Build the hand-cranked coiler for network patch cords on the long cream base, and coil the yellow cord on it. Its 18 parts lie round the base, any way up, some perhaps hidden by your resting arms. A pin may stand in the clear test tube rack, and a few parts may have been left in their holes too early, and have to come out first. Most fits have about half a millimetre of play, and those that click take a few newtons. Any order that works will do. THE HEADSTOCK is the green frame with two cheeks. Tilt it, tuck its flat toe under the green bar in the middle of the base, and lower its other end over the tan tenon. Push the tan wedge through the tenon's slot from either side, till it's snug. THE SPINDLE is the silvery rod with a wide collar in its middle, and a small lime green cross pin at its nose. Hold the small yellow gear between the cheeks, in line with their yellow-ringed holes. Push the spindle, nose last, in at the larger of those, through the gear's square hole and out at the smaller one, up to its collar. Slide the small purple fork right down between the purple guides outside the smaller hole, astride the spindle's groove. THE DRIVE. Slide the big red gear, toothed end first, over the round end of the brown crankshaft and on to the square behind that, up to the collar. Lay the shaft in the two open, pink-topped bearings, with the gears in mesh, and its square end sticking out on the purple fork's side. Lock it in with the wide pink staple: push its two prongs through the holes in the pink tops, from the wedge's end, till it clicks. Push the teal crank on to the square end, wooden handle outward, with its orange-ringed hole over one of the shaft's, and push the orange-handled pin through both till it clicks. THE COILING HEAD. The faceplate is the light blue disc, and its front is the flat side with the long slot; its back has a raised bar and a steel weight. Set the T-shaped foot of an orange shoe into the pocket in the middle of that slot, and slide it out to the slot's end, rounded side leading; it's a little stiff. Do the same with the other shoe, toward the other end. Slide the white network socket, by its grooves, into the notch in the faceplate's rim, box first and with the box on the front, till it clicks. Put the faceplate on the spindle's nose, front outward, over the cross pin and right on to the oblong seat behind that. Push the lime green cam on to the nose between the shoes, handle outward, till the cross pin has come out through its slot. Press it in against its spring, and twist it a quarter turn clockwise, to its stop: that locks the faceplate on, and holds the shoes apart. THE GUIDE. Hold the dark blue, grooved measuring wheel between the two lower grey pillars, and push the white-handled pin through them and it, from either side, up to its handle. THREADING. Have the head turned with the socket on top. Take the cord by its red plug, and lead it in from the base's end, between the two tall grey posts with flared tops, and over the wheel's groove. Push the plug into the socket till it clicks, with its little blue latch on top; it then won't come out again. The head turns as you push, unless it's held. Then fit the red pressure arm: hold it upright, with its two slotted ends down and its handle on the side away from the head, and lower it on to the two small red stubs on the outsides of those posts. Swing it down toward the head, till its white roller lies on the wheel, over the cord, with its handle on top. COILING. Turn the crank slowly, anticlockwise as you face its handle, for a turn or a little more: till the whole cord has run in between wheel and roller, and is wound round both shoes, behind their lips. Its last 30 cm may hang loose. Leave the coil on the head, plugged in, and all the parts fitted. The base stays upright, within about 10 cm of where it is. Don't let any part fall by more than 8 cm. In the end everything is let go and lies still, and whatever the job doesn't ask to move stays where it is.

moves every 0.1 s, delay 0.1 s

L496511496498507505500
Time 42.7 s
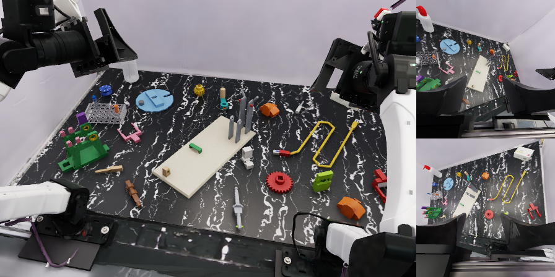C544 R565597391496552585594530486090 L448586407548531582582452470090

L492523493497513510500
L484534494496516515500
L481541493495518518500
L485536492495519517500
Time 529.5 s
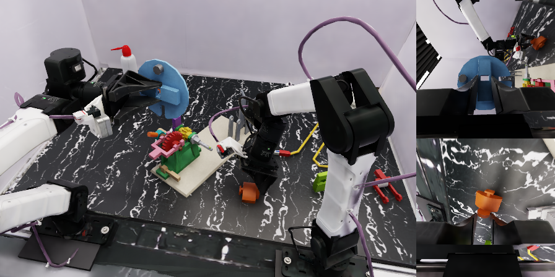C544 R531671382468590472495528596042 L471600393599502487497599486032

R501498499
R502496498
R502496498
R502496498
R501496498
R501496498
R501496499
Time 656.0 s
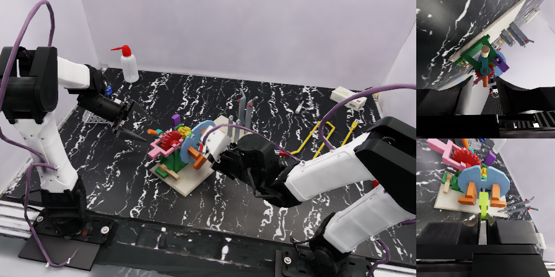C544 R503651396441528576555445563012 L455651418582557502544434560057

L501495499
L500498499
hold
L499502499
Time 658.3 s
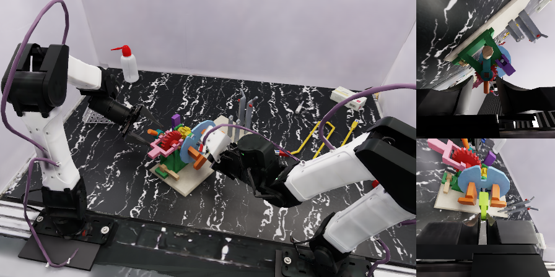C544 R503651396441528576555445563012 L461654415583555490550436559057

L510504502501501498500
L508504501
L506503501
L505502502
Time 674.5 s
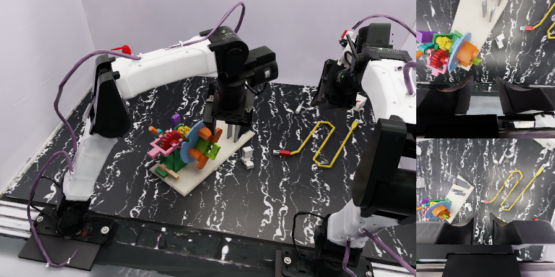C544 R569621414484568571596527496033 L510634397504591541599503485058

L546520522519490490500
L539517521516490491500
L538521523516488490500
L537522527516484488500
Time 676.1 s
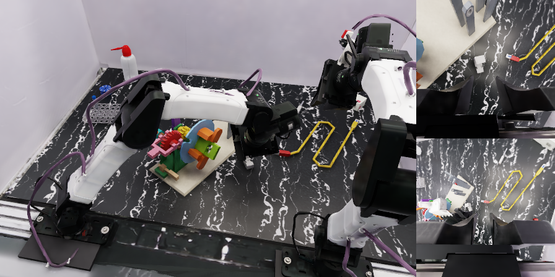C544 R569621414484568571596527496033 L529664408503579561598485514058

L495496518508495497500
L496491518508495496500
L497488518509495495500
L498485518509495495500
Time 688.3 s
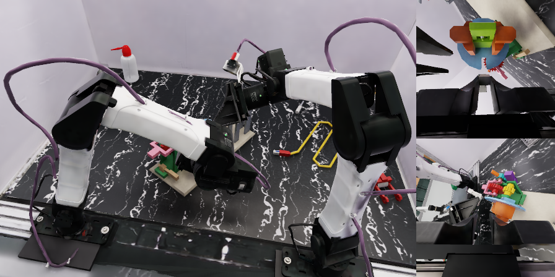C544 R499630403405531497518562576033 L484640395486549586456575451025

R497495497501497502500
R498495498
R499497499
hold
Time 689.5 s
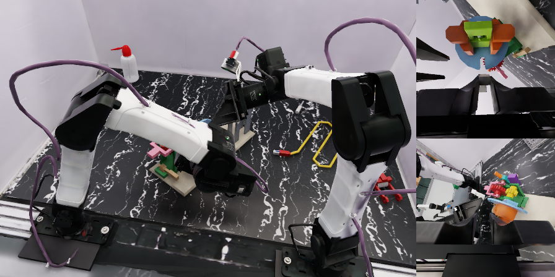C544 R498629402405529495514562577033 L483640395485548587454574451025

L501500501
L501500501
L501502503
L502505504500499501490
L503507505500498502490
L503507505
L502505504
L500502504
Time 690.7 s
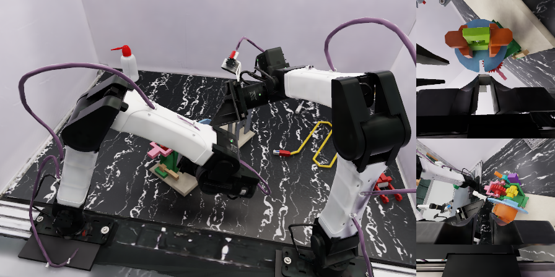C544 R498629402405529495515562577033 L484642395483547586453573451025

L499501502
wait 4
L501502501
L502503502
L503504503500499501490
L504504504
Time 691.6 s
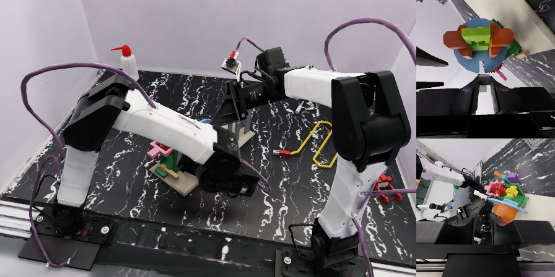C544 R498629402405529495515562577033 L484643396482547586453573450025

L505504504
L504503504500499500490
L504502503
L504501502
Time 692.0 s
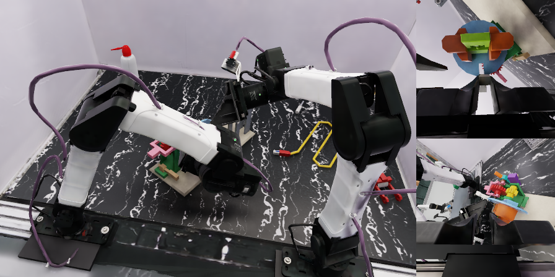C544 R498629402405529495515562577033 L484644397480547586453572449025

L502501501
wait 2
L502500500
L502500501
L505503503500501498490
L507506505
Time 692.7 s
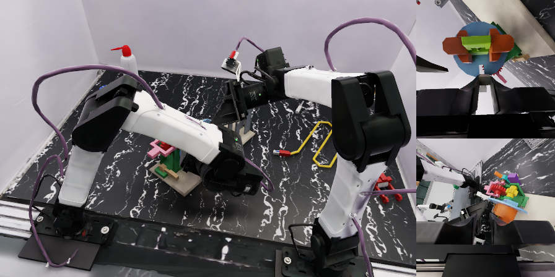C544 R498629402405529495515562577033 L485644398480547586453572449025

L508508507
L508509507501501498490
L506507505
L506506504
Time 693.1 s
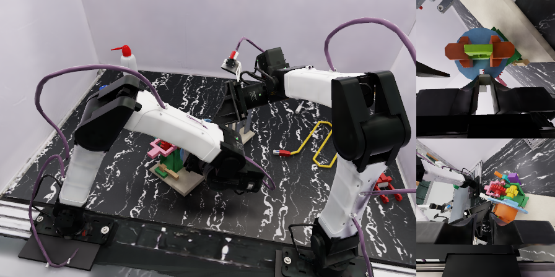C544 R498629402405529495515562577033 L487646400481548586455574449025

L505506504
L505507504500501499490
L504509505
L504510506
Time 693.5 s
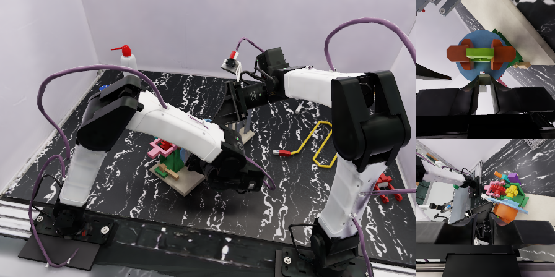C544 R498629402405529495515562577033 L488646400481547586453573450025

L504510505
L504511505
L504511505500499497490
L504511505500499496490
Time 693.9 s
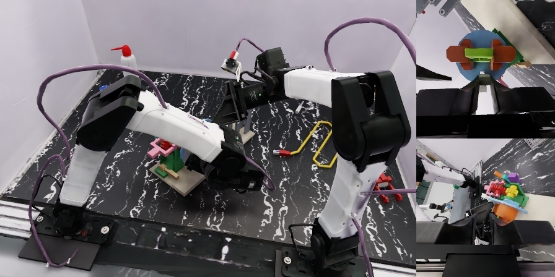C544 R498629402405529494515562577033 L488646401481547586452572450025

L504511504500499496490
L504511504500499496490
L504511504500499496490
L504511504500499496490
L504510504500499496490
L504509504500499497490
L502506501
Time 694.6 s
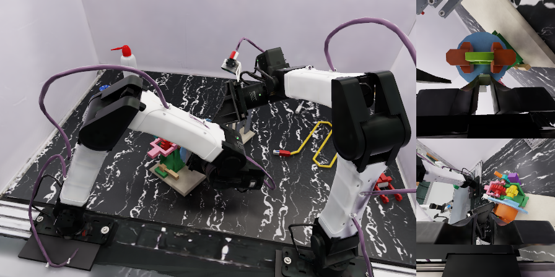C544 R498629402405529494515562577033 L488648402481547586454573450025

L501505500
L502505500
L501505500
L501505500
L501505500
L501505500
L501505500
L501505500
L501505500
L501505500
L498502500494500505490
L495499499489500512490
L496497500483500516490
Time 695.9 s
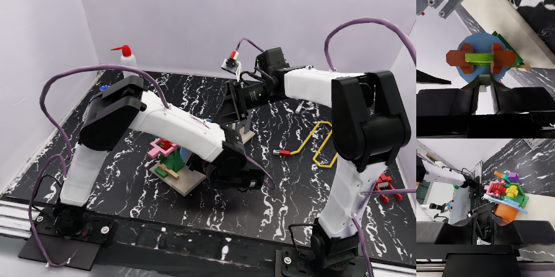C544 R498629402405529494515562577033 L488648402481547586452572450025

L496495501478499520490
L497495501477499521490
L497495501477500521490
L498496501481500517490
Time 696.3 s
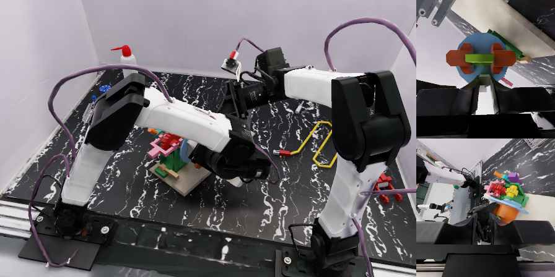C544 R498629402405529495515562577033 L489646403473557578445557439025

L499497501485500513490
L498498500490500508490
L498499500493500506490
R498500499 L497499499495500504490
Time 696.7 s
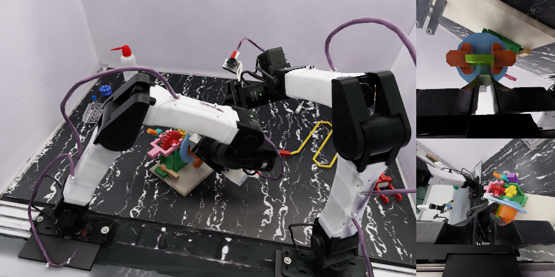C544 R499629403404529495515562577033 L490646404467562571440544434025

R498500498 L498499499495500503490
R498500498 L498500499496500503490
R498500498 L498500499496500503490
R498500498 L498500500496500502490
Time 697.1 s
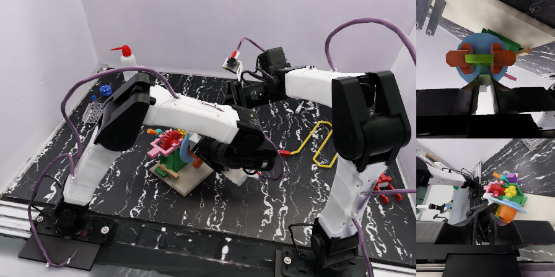C544 R499629403404529496515561578033 L490646403467563570439543433025

R498500498 L499499500497500502490
R498500498 L499500500497500501490
R499500497
R499500497
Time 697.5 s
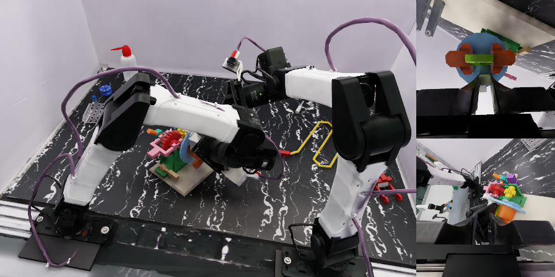C544 R499629403404529496515561578033 L490646404466563570439542433025

R499500497
R499500497
R498500497 L499500499498500501532
R498500497 L500500498498501501532
R499500497 L500500498498501501530
R494500490497496500500 L503493501502503500506
R493499487496495501500 L504491501502503500500
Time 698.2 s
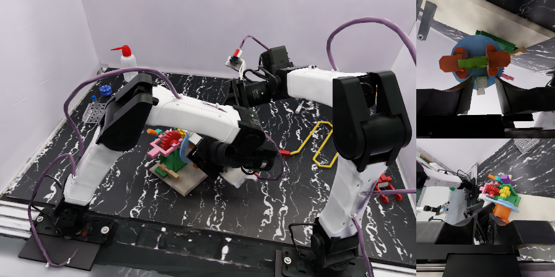C544 R500629406405531500519558579033 L488648403463566566440538429053

R493499487495495501500 L504491501503503500500
R493498487495496501500 L504491501503503499500
R493498487495496501500 L505491501503503499500
R493498487495496501500 L505491501503503499500
R493498487495496501500 L504491501503503499500
R493498487495496501500 L504491501503503499500
R493498486495496501500 L504491501503503499500
R493498487495496501500 L504491501503503499500
R493498487495496501500 L505491501503503499500
R493498487495496501500 L505491501503503499500
R504490488491496500500 L504491501503503499500
R514481490487496499500 L505491501503503499500
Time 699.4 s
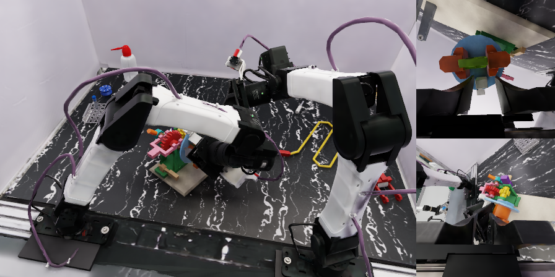C544 R500629406405531500519558579033 L488648403463566566440538429053

R520476503489498497500 L504491501503503499500
R525474515494501496500 L502491500503502499500
R525477522499504495500 L498494498
R525488529503508492500 L496496496
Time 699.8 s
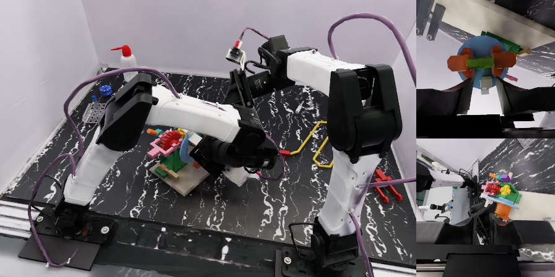C544 R504624410406535497521562575033 L491646404467564569438540433055

R522498535506512488500 L496497495
R519504532506512488500 L496497495
R522507539507515486500 L504495487499502498500
R525506546507518485500 L512493478499505496500
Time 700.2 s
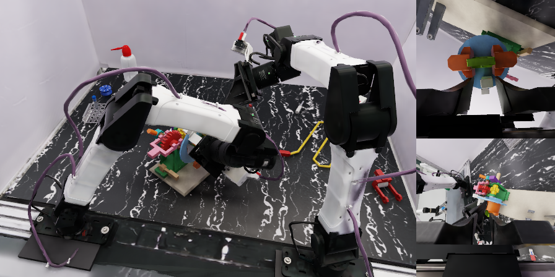C544 R508626416411545504533557575033 L490646404466563570438540433055

R523501543508517488500 L514492478498505495500
R526500547508519487500 L511486484497501489500
R529499549509521486500 L504481493496495484500
R525497544508519489500 L499483498496493484500
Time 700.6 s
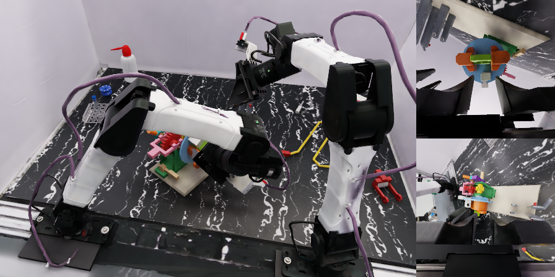C544 R512629424418555516548550572033 L495644398474564572435544437055

R530495547509521489500 L494481503495489482500
R533493549510523489500 L489482508494486481500
R529490544509519491500 L490489508494487484500
R532489547511521491500 L488486509494486482500
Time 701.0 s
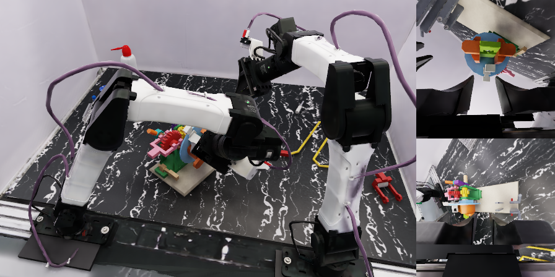C544 R517631433429563530564540566033 L493637400479569569448552432055

R535489548511523491500 L489485508494486481500
R531489542511520493500 L492489505494489484500
R535490546512522492500 L491486507494487481500
R537491549513523492500 L490485507494487480500
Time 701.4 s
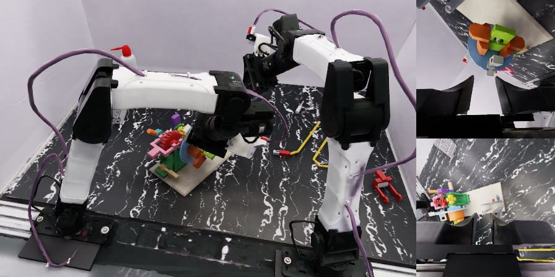C544 R524633442442568544577530556033 L489631403481573565466557426055

R533490544512520493500 L493489505495489482500
R535493547513522493500 L492485506495488480519
R538494549514524493500 L493484505495488479519
R534492545514521494500 L496488504495489481514
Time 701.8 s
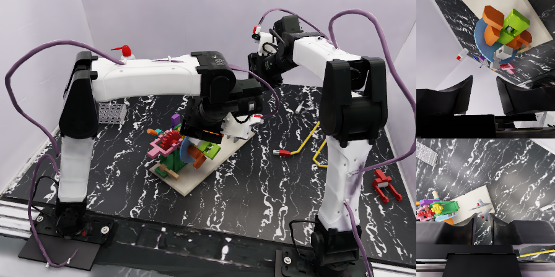C544 R530636451456570556587520544033 L484626406485577562482560422073

R537497546514522494500 L494487506496488479500
R539502546513523494500 L493486506497488479500
R537504542513522495500 L494489505497489481500
R540511540512523495500 L493489509497488480500
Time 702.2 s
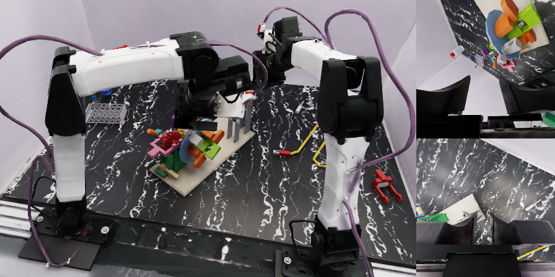C544 R536639460468567567593512533033 L480620407490579561498561421073

R542514538513524495500 L493490511497488479500
R540510536513523496500 L495493512497489480500
R544512534515525496500 L492493518498488479500
R546511533516526496500 L491494523498487479500
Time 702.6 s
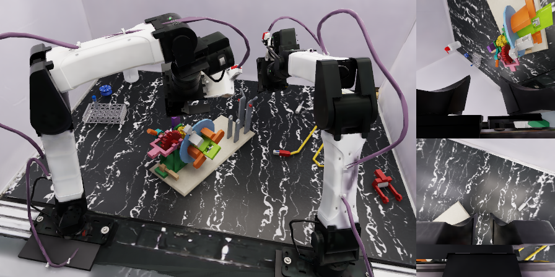C544 R543649467485565574599504517033 L473614411496580560519560422073

R542506529515523497500 L494499522498489482500
R542503526515523498500 L493504527499489485500
R542501523516523498500 L494508531500489487500
R543501521516523498500 L491510537500488487500
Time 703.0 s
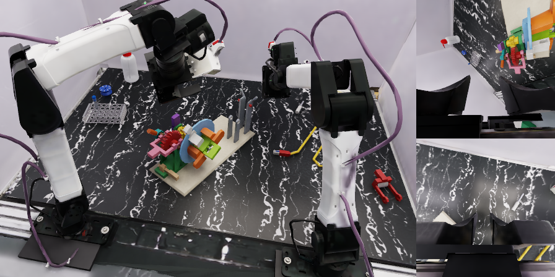C544 R550656471498561579600500503033 L467612418497579561534558426073

R544503518516524498500 L488513541501488490500
R544503516516524498500 L488516541501490492500
R544502513516524498500 L488518541501492495500
R538495513515520499500 L496516532501496495500
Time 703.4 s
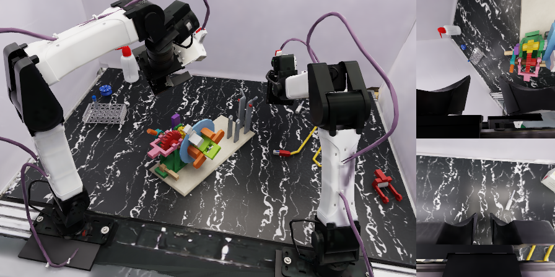C544 R558663472514555582599497485033 L457614429490579561550557435073

R538494511515520499500 L494518532500496496500
R539494508516520499500 L491523533500496497500
R541498505516522498500 L484526538499494498500
R536497504514518499500 L489524532499496498500
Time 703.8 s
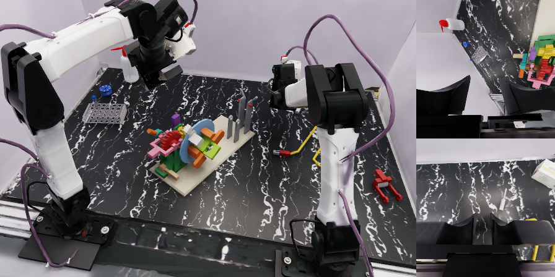C544 R563666473524549584597496474033 L451615436487578562554558439073

R535498503512518499500 L489523532499496498500
R534497501512517499500 L487525531499496498500
R535500498512518499500 L479527535499494498500
R531499498510515500500 L484526530499496498500
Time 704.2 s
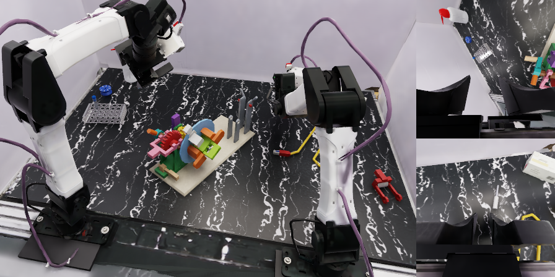C544 R569671471535544582593496463033 L442619443479577560559559445073

R526497500508512500500 L484525528500496498500
R520491503507508501500 L483525528500497498500
R516490504506506501500 L475526531500495498500
R516491503505506501500 L481523527500496498500
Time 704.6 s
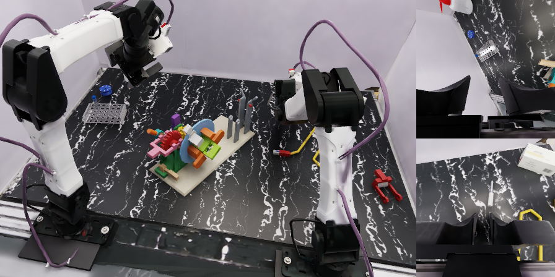C544 R571674470538544581591496459033 L434622447474577558562560449073

R516491503505506501500 L480525526501496497500
R516491503505506501500 L480526525501496496500
R516491503505506500500 L472528528502494496500
R516491503505506500500 L477523525502495496500
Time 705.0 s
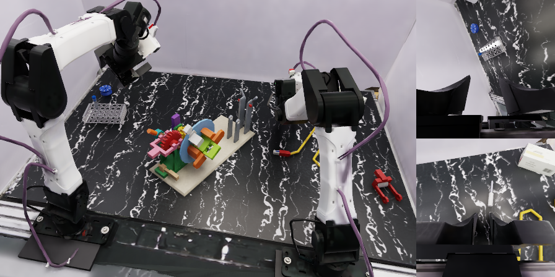C544 R571674470538544581591496459033 L422626452468577556566560455073

R514491503505505500500 L481526528503494494500
R510492503504504500500 L483530531504493492500
R504494503503502500500 L478535535505490490500
R500496502 L475540538506486487500
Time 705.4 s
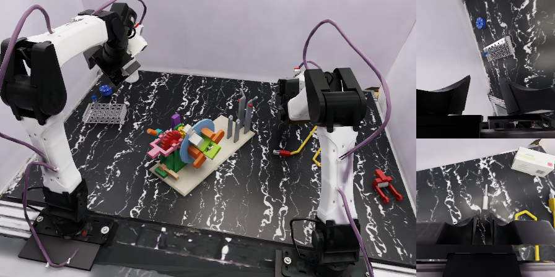C544 R575672470542541581589498455033 L413630457464576554572560464073

R499497501 L479541541508485484500
R499498501 L489535537509488485500
R498499501 L495534541511488483500
L497532545514486481500
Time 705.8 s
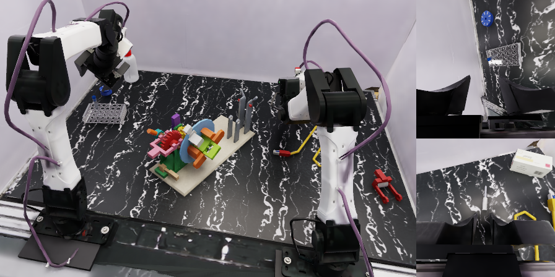C544 R575672471542541581589498454033 L405639464462577551581554478073

L498533551516484479500
L498533556518483478500
L499530558520483477500
L500527558521483476500
